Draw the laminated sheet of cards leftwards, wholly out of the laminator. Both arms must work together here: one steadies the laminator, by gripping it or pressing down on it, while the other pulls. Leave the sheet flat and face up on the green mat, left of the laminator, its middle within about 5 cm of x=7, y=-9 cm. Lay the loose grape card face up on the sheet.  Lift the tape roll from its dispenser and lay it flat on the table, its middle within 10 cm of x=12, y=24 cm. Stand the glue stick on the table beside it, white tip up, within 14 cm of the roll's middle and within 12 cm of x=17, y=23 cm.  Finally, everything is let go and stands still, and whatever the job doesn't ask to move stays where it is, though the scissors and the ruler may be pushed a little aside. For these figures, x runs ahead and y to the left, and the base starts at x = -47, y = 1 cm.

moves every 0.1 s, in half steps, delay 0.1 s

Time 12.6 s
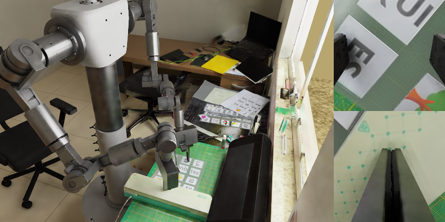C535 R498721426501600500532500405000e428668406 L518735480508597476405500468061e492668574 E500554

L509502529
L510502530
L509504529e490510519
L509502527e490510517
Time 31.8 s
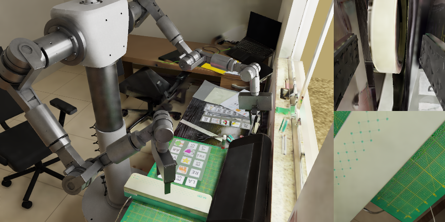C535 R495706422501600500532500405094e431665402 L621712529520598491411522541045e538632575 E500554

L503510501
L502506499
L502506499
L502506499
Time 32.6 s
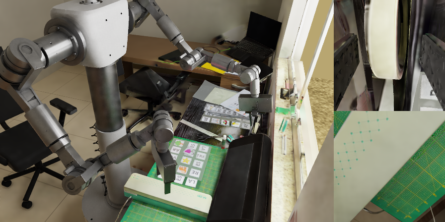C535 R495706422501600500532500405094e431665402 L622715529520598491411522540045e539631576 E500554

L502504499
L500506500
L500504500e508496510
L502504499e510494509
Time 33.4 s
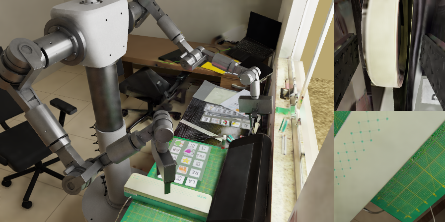C535 R495706422501600500532500405094e431665402 L622717529520598491411522541045e540630577 E500554

hold
hold
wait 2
L500500500498500501460
L502500499498500501460
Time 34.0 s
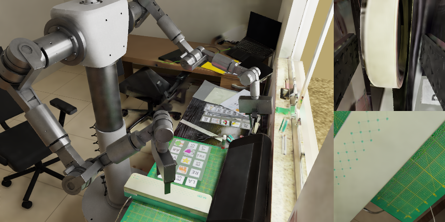C535 R495706422501600500532500405094e431665402 L622717529520598491411522541045e540630577 E500554

L500500500500500500476
L499500498500502500481
L500500500500502500481
L502500499500502500481
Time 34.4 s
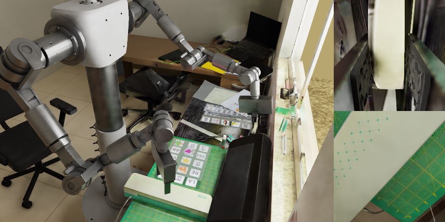C535 R495706422501600500532500405094e431665402 L622717529519598491411522540021e540630577 E500554

L493492503
L483480507
L484460509500498500482
L488442507501498502483
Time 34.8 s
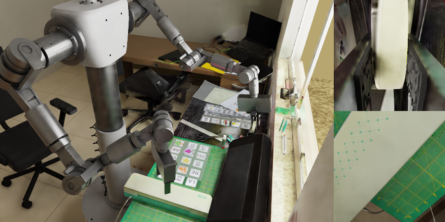C535 R495706422501600500532500405094e431665402 L621715529520598490412522541019e539633579 E500554

L488428507501500502483
L485422506500500500483
L475424512498500494490
L463428519494500491490
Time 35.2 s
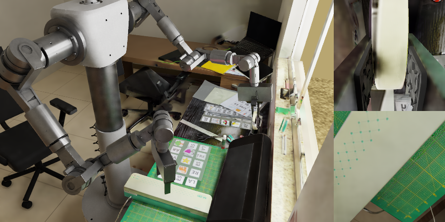C535 R495706422501600500532500405094e431665402 L619699530520598491411522541018e539634581 E500554

L446440531492500486490
L431448537489500479490
L433462536490498480490
L441466530493498483490
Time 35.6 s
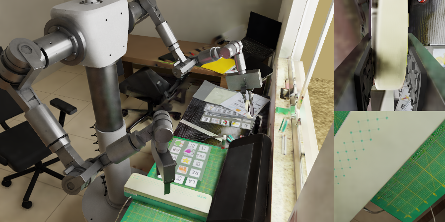C535 R495706422501600500532500405094e431665402 L606683536533593484416537539018e529649590 E500554

L468482517496500491490
L491500506
hold
hold
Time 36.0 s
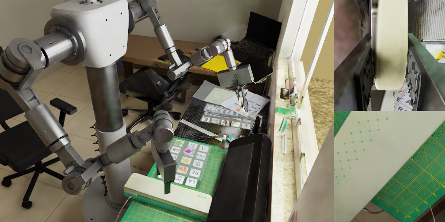C535 R495706422501600500532500405094e431665402 L600680540538591482418542538018e523655594 E500554

hold
L504506505500496500490e497502503
L513520521502488495490e491512515
L524536542504480488490e480522532
L529550562506474483490e469532547
L533558575506470478490e461536559
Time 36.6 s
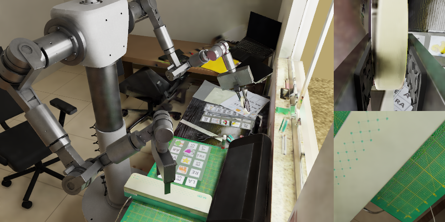C535 R495706422501600500532500405094e431665402 L604685546546588488417547529018e520659599 E500554

L531562582506470472490e452540569
L526560585506474467490e444540579
L514554576505480464490e438536586
L497548562501490461490e432532592
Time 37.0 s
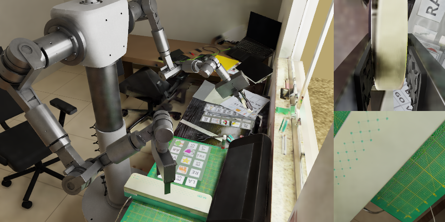C535 R495706422501600500532500405094e431665402 L611697563566575503426566513018e510666614 E500554

L477546539499502461490e426524595
L458546515499510466490e429516591
L437548493495520472490e432508588
L416550474494528479490e432500588
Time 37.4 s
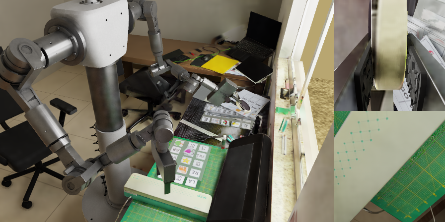C535 R495706422501600500532500405094e431665402 L606706569585553499447584512018e495671634 E500554

L397556464493532488490e437494579
L388556457491534493490e444490570
L385552461491532499490e453488560
L394546468493526503490e463488547
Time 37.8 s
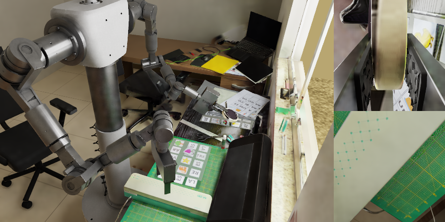C535 R495706422501600500532500405094e431665402 L587715561587544478458590516018e483670649 E500554

L417536476495520504490e472490533
L451520485499512503490e484494519
L481508497e494498507
hold
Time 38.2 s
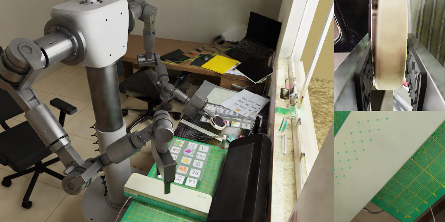C535 R495706422501600500532500405094e431665402 L569723556581545464459589519018e477668656 E500554

hold
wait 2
L500504500
L500506500
L500506500
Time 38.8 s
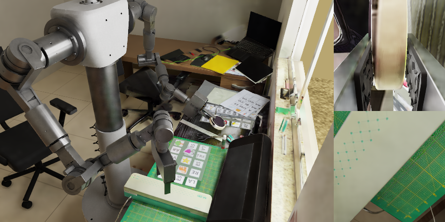C535 R495706422501600500532500405094e431665402 L569723556581545463459589519018e477668656 E500554

L500506500
L502504499
L502504499
L500506500
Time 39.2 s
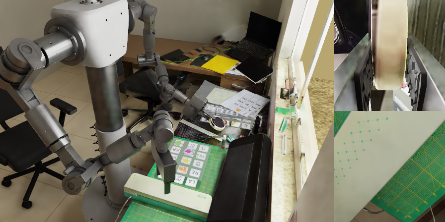C535 R495706422501600500532500405094e431665402 L568725556581546463459589519018e477668656 E500554

L500506500
L500504500
L500504500
L502504499
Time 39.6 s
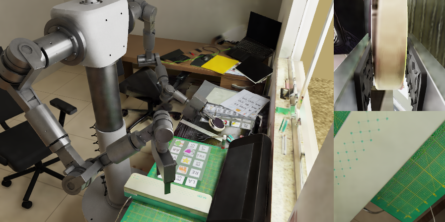C535 R495706422501600500532500405094e431665402 L568726556581546463459589519018e477668656 E500554

L502504499
L500504500
L500504500
hold
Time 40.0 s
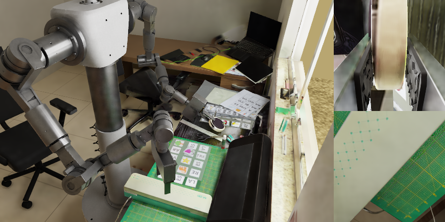C535 R495706422501600500532500405094e431665402 L568727556581546463459589519018e477669656 E500554

hold
hold
hold
L500502500498500501540
L500500500498500501540
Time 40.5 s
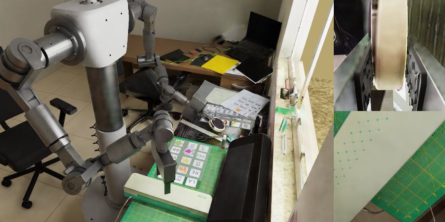C535 R495706422501600500532500405094e431665402 L568727555581545463459589519018e477669655 E500554

L500500500500500500535
L500500500500500500512
hold
hold
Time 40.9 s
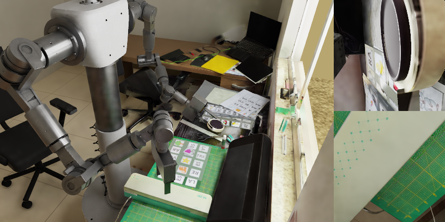C535 R495706422501600500532500405094e431665402 L568727555581546463458589519066e477669655 E500554

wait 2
L490500506
L479500511
L475502512
L485502506
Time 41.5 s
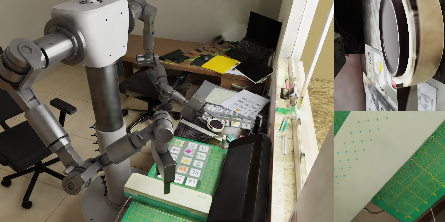C535 R495706422501600500532500405094e431665402 L566727556581545463459589518066e475668657 E500554

L485502506
L479500511
L473502513
L483502507
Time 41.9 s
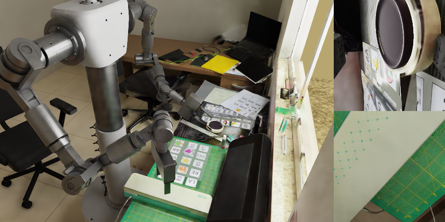C535 R495706422501600500532500405094e431665402 L562727558581545462459589518066e472668658 E500554

L491466499
L494430496500496504500
L505424470498486516500
L516426444495478526500
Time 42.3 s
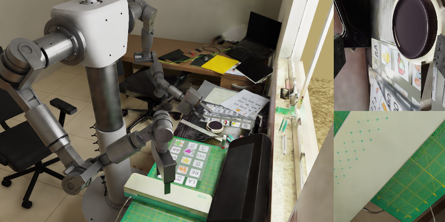C535 R495706422501600500532500405094e431665402 L560719559581546464458589518066e471667660 E500554

L521424433492476529500
L521424433494476528500
L521422433494476528500
L522422431494478528500
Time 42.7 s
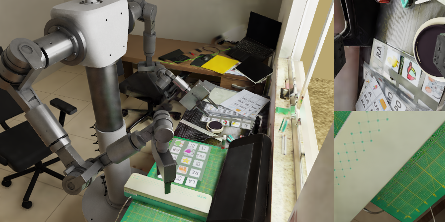C535 R495706422501600500532500405094e431665402 L564702546574564479436576506066e480675632 E500554

L520428438495480524500
L518436443496482521500e543482351
L511464468498490512500e519488415
L502488488
